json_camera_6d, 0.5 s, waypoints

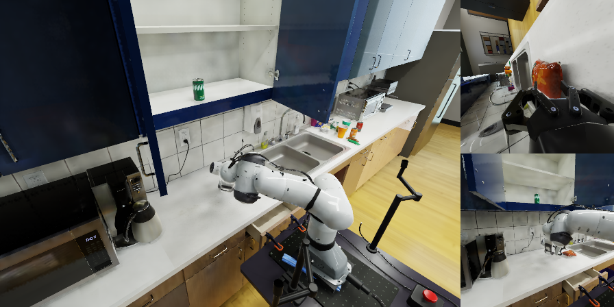R 155 159 1537, 78 22 58, -43 86 26, 63. Camera 994, 0 -86 -52
{"arm": {"position": [0.155, 0.159, 1.537], "rotation": [0.448, 0.456, -0.770, -0.431, 0.864, 0.261], "gripper": 0.063}}

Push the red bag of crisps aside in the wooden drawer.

{"arm": {"position": [0.150, 0.178, 1.538], "rotation": [0.490, 0.448, -0.747, -0.411, 0.875, 0.256], "gripper": 0.063}}
